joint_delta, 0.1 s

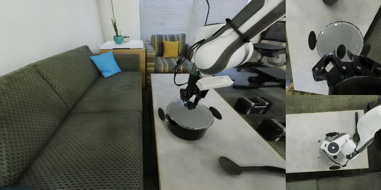R joints 11 75 3 -70 -7 147 13, 682 160 163, 1 -1 -100, -4 100 -1, 54. Camera 268 481 521, 83 -15 -54, -18 -98 -1

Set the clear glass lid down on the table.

R495507505499502505485512
